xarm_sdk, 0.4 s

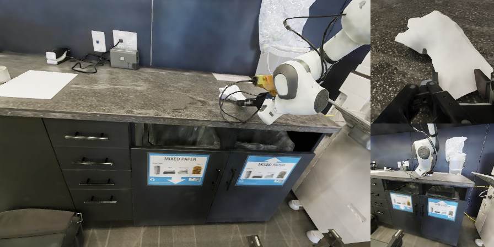R 745 -7 23, 85 23 -47, 26 -96 0, 52. Camera 28 382 368, 82 -15 -55, -10 -99 13
arm.set_servo_cartesian([745.4, -7.1, 23.4, 180.0, -61.8, 15.3])
arm.set_gripper_position(498)

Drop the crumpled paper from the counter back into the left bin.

arm.set_servo_cartesian([669.7, 15.0, 43.5, 175.5, -64.3, 26.7])
arm.set_gripper_position(106)
